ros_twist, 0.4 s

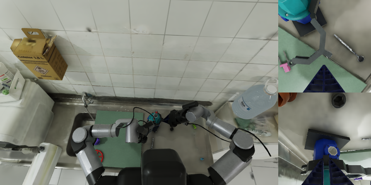R 408 -129 95, 12 48 -87, -97 24 0, 12. L 299 33 126, 14 -26 -96, -86 -51 1, 0. Camera 58 50 1170, 48 0 -88, -2 -100 -1

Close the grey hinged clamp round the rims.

right_twist: {linear: {x: 0.000, y: 0.000, z: 0.001}, angular: {x: 0.00, y: 0.00, z: 0.00}}
right_gripper: {position: 0.000}
left_twist: {linear: {x: -0.001, y: -0.005, z: -0.015}, angular: {x: 0.01, y: 0.01, z: -0.02}}
left_gripper: {position: 0.000}
